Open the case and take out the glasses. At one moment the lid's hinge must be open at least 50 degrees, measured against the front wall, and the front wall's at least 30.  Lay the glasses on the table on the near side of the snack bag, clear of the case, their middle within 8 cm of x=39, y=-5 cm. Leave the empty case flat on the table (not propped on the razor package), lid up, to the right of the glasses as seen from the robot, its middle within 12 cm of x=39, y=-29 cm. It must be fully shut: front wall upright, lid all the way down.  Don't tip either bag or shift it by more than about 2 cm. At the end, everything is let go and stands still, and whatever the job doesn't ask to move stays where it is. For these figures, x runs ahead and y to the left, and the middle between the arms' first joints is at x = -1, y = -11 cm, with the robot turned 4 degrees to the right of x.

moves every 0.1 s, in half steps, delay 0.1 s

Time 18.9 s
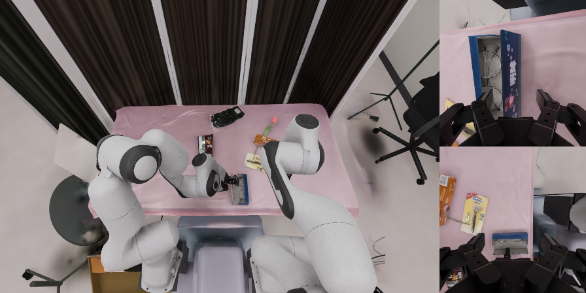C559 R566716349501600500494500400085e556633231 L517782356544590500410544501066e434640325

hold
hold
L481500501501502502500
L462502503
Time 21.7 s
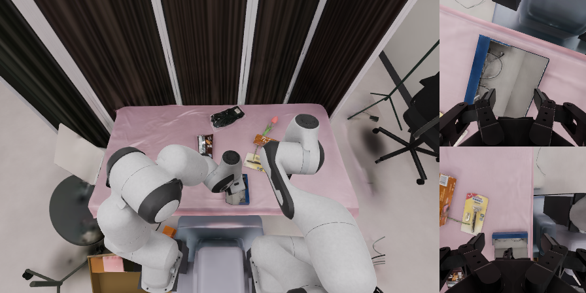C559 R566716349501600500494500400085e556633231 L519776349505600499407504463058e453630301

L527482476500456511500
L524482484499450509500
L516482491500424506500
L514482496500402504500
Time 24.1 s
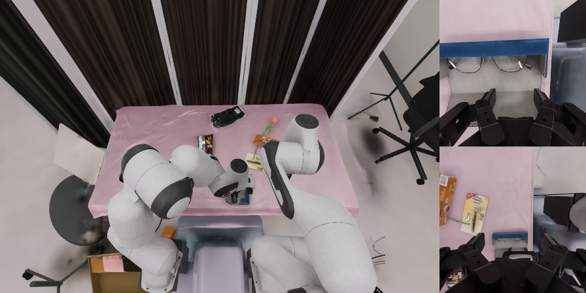C559 R566716349501600500494500400085e556633231 L520784345499600499496499400058e459634304

L519490503
L513492501
L504496500
hold
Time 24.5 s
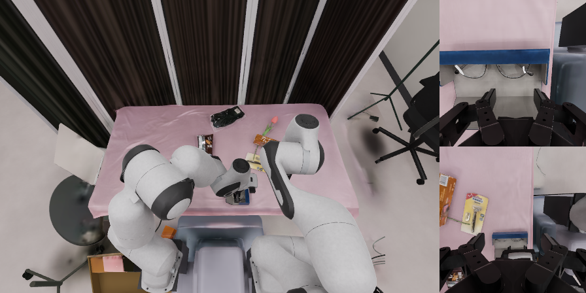C559 R566716349501600500494500400085e556633231 L523783345500600500498500400058e460634304

L493502499
L493502499
L495500498
hold
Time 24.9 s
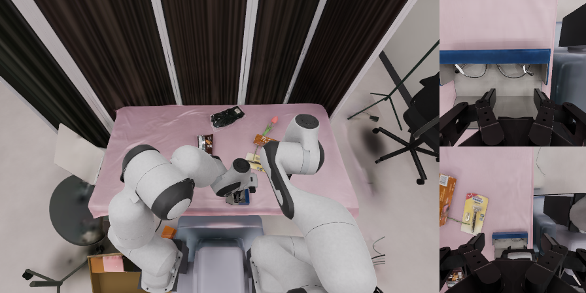C559 R566716349501600500494500400085e556633231 L522783345500600500498500400058e460634304

hold
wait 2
L503512501
L503524503
L512530504
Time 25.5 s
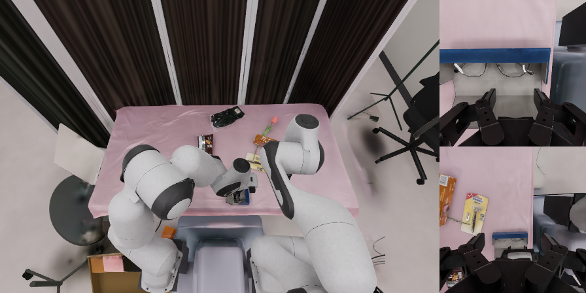C559 R566716349501600500494500400085e556633231 L522784345499600499498499400058e461634305

L521532504
L532526504
L538518504
L534512503
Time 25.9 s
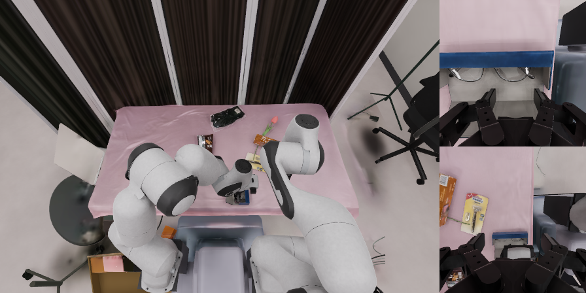C559 R566716349501600500494500400085e556633231 L525787345498600499498499400058e463636307

L529508503
L526506505
L523506503
L519506503
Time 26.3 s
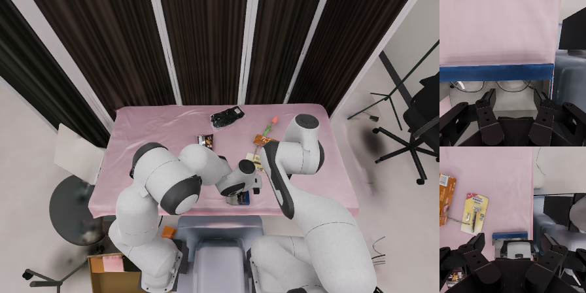C559 R566716349501600500494500400085e556633231 L528787345499600499498499400058e465637308

L519506503
L519504503
L514504503
L510504502
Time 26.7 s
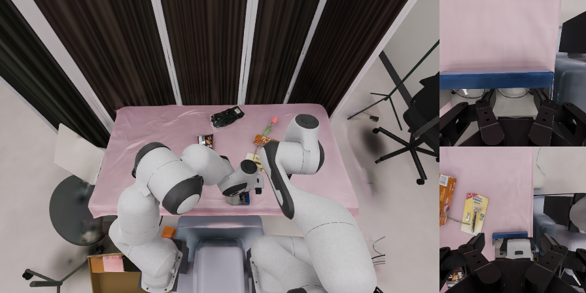C559 R566716349501600500494500400085e556633231 L531787345500600499498499400058e466638309

L505504502502500499460
L503504503502500499460
L501502502502500499460
L501504502502500499460
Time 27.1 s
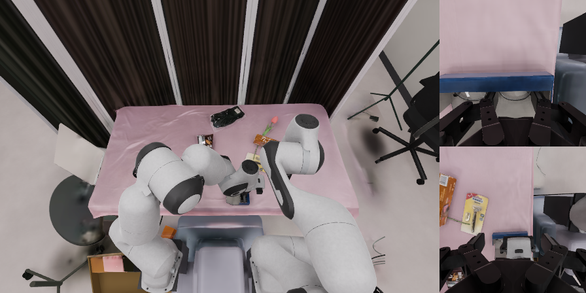C559 R566716349501600500494500400085e556633231 L531787346499600500498500400049e466638309

L501504502500500500460
L501504502499500498460
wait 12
L486502502
L468500502
L458500502
L446500501
